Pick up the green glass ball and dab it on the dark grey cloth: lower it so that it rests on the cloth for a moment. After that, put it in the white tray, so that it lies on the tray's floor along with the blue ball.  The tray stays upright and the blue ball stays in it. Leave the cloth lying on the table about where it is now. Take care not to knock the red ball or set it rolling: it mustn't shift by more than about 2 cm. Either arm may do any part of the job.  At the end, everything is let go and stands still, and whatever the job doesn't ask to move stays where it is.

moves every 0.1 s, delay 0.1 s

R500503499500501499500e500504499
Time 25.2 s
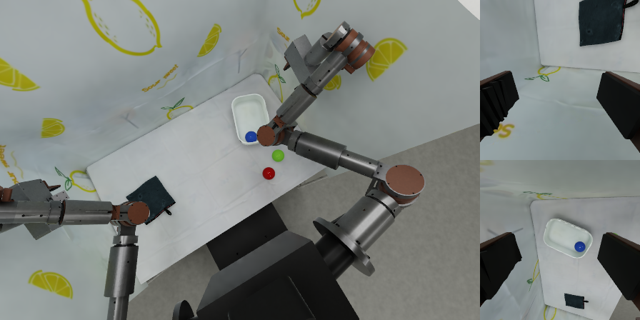C577 R547688367488597523550526418072e524674310 L364688262485595526549530418072e426675251

R497512497499502496500e502517496
R495523493499504493500e504533492
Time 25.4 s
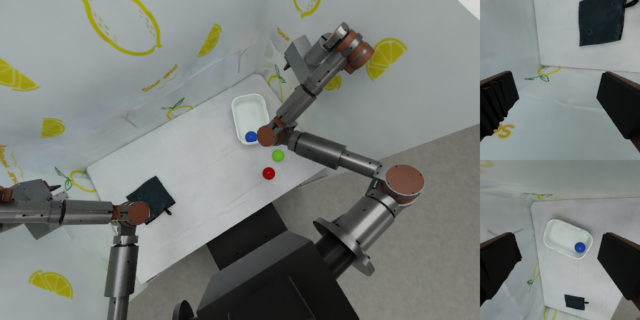C577 R547689367490597524550525417072e524676309 L364688262485595526549530418072e426675251

R494534488499505490500e508547487
R492544482499505487500e513557481
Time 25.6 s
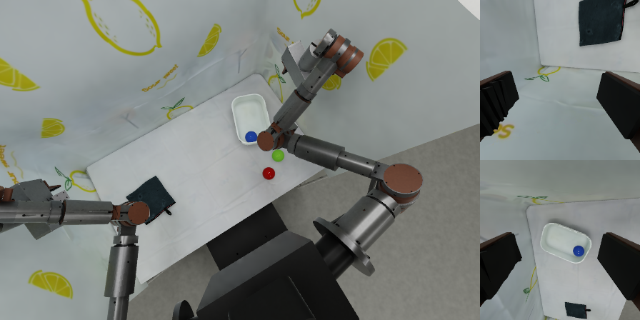C577 R547693366495597524549523416072e525681308 L364688262485595526549530418072e426675251

R491553475499505485500e518564474
R491560468498504484500e524566468
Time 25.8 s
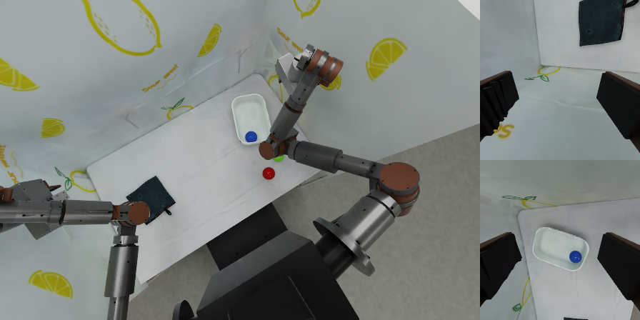C577 R544704361508597524546517413072e529697303 L364688262485595526549530418072e426675251

R492565460498503485500e530564463
R495567451498502486500e535561457
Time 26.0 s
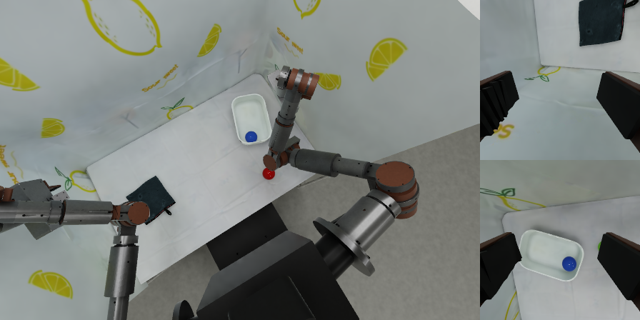C577 R542717354520595523545512411072e534710295 L364688262485595526549530418072e426675251

R499565445498500487500e538554454
R502560442498499489500e539545454
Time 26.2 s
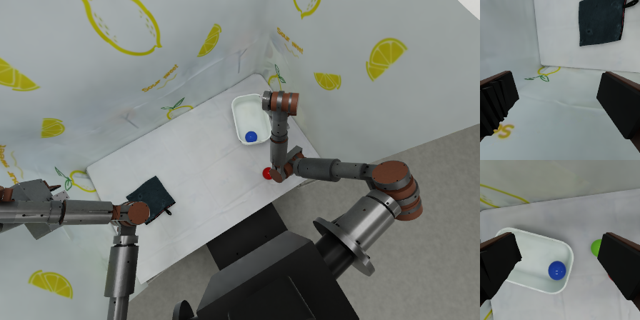C577 R541730343530593522545507411072e541723286 L364688262485595526549530418072e426675251

R505552443497498490500e537536458
R507542450497498492500e532526464
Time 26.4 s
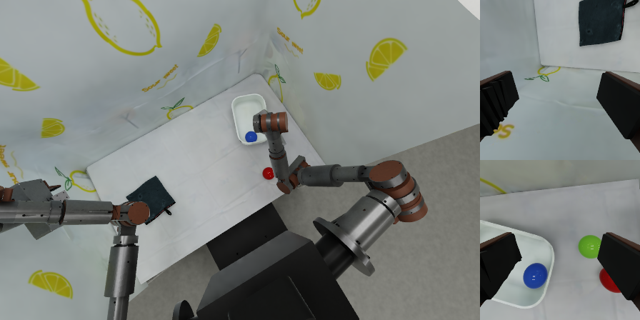C577 R541742331537590522546503411072e549732277 L364688262485595526549530418072e426675251

R507531461498499495500e525518472
R505518476498500497500e515510483
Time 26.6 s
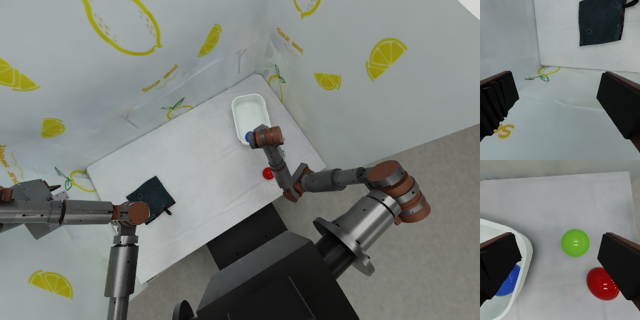C577 R542748323540589521547500411072e554736271 L364688262485595526549530418072e426675251

R503508490e506504494
R501503497
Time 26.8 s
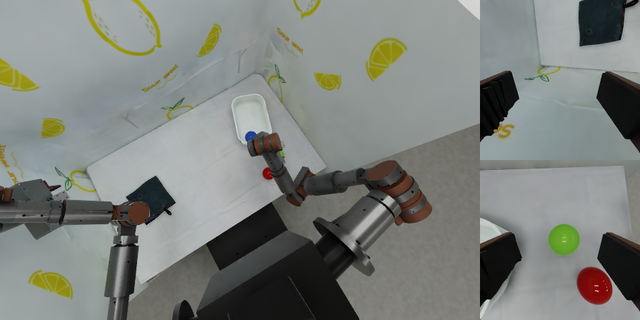C577 R543753318542588521547498412072e558738267 L364688262485595526549530418072e426675251

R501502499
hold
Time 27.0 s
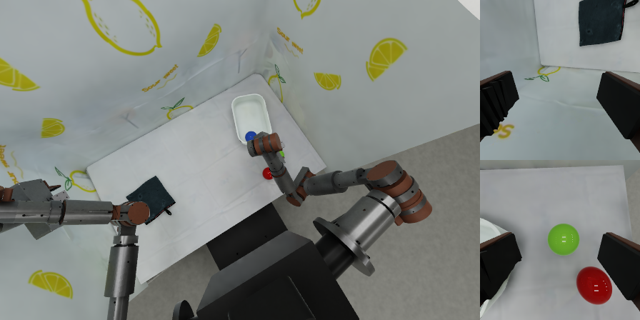C577 R543753317542588520547498412072e558738267 L364688262485595526549530418072e426675251

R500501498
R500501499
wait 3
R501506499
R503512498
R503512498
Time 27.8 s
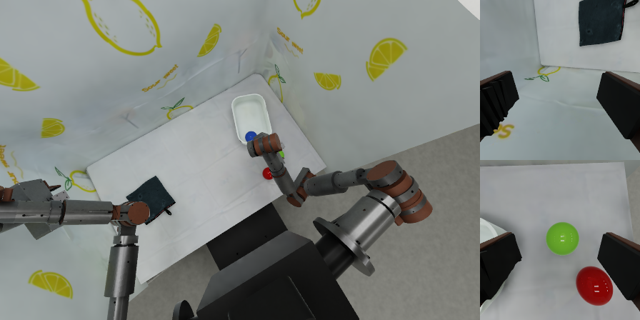C577 R543754317542588520547498412072e558739266 L364688262485595526549530418072e426675251

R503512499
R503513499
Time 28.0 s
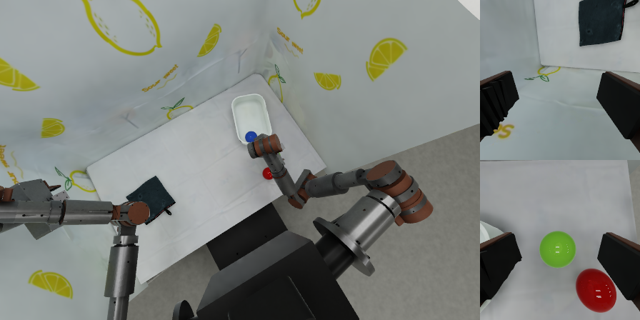C577 R543757316542589520547497412072e560740264 L364688262485595526549530418072e426675251

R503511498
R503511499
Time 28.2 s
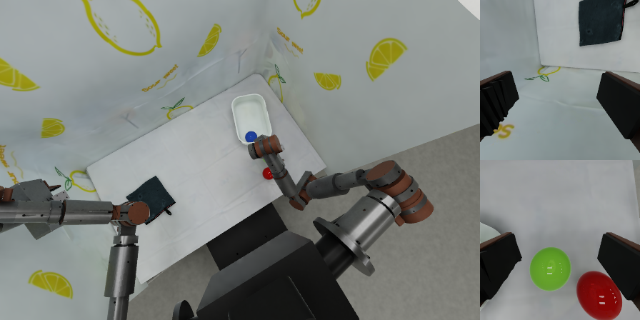C577 R544760316542589520547497412072e562740263 L364688262485595526549530418072e426675251

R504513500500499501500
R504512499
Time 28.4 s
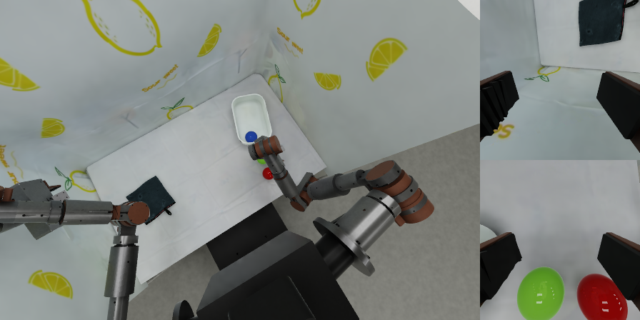C577 R544762316542589520547498412072e563741262 L364688262485595526549530418072e426675251

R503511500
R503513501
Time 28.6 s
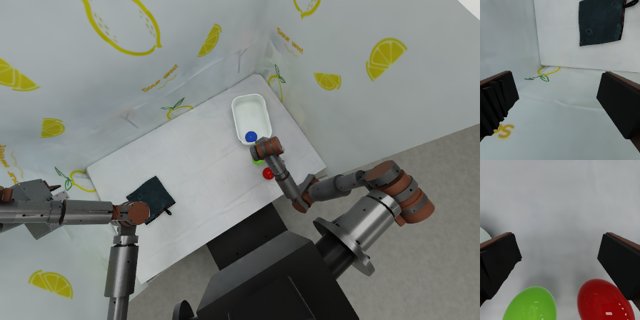C577 R545765316541589520548498412072e565742261 L364688262485595526549530418072e426675251

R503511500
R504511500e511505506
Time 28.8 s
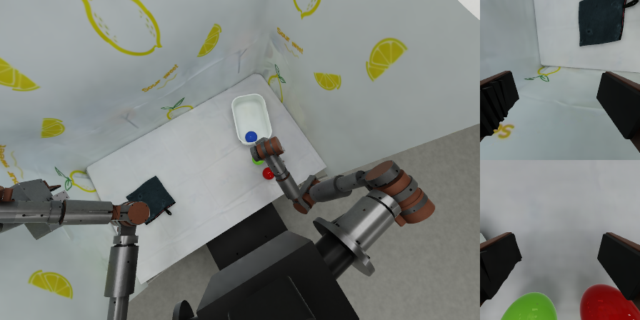C577 R545767316541589520548498412072e566743260 L364688262485595526549530418072e426675251

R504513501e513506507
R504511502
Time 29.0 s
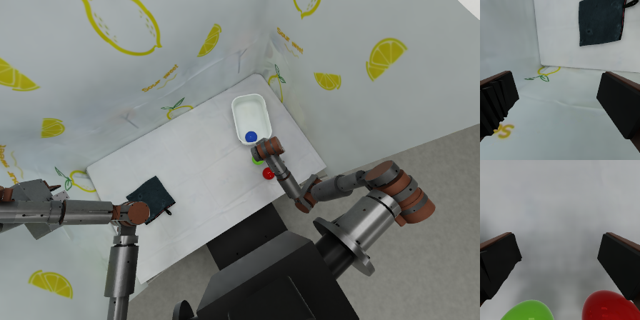C577 R546770316541589520547498412072e568744261 L364688262485595526549530418072e426675251

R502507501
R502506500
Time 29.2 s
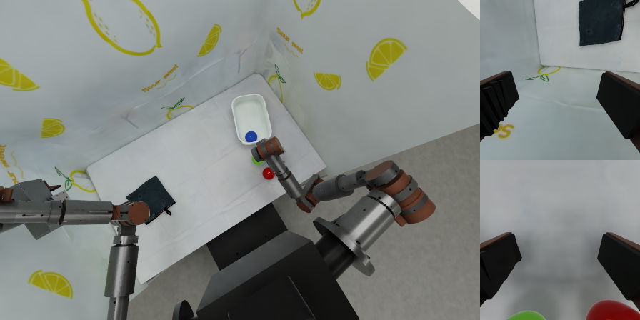C577 R547772317541589520548498412072e570744261 L364688262485595526549530418072e426675251

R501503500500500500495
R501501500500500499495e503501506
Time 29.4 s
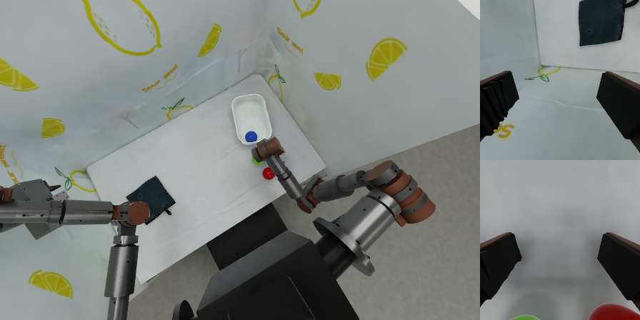C577 R547773316541589520548498412071e571745261 L364688262485595526549530418072e426675251

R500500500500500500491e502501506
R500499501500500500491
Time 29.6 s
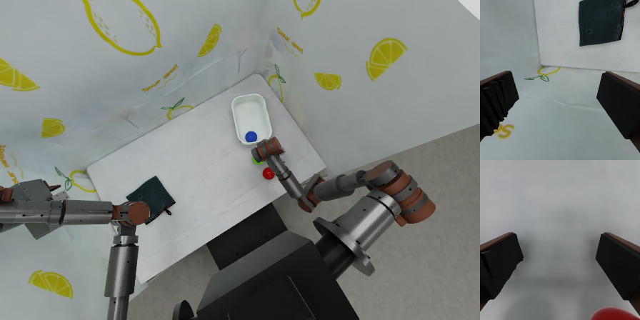C577 R547774316542589520547497412066e571745261 L364688262485595526549530418072e426675251

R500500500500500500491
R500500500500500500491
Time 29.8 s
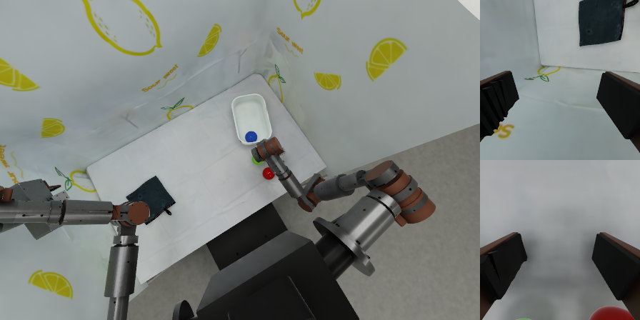C577 R547774316541589520547497412059e571745262 L364688262485595526549530418072e426675251

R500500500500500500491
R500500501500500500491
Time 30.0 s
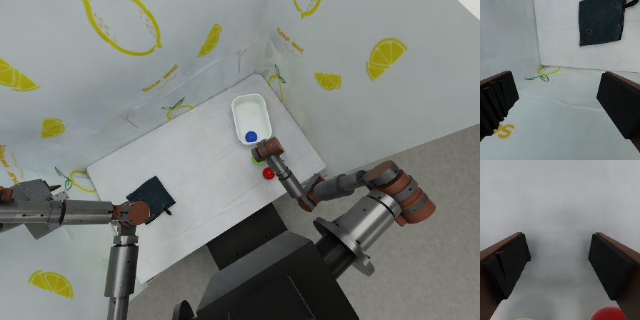C577 R547774316541589520548497412055e571745262 L364688262485595526549530418072e426675251

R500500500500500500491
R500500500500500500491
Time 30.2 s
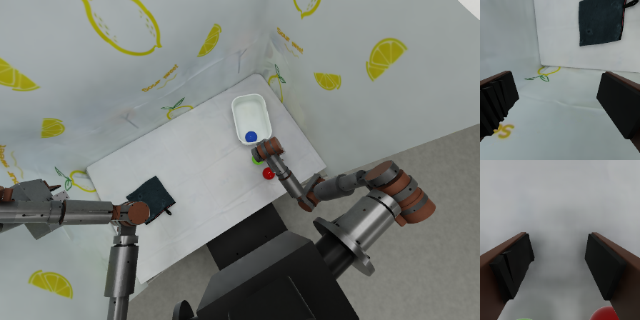C577 R547774316541589520548497412046e571745262 L364688262485595526549530418072e426675251

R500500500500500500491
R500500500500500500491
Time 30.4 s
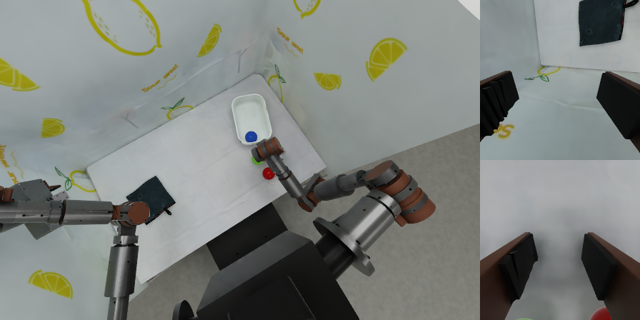C577 R547774316541589520548497412040e571745262 L364688262485595526549530418072e426675251

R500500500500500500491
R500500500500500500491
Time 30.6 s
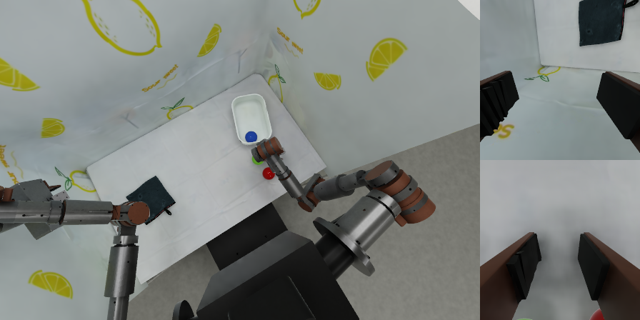C577 R547774316541589520548497412035e571745262 L364688262485595526549530418072e426675251

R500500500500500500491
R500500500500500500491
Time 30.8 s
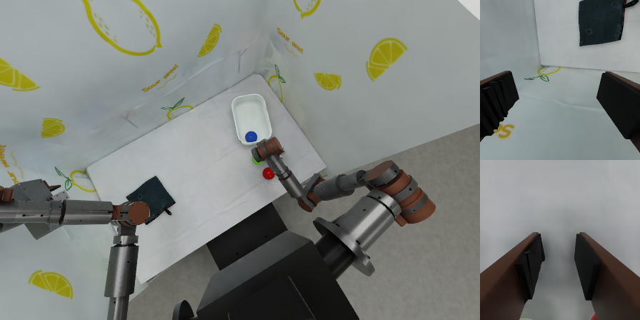C577 R547774316541589520548497412027e571745262 L364688262485595526549530418072e426675251

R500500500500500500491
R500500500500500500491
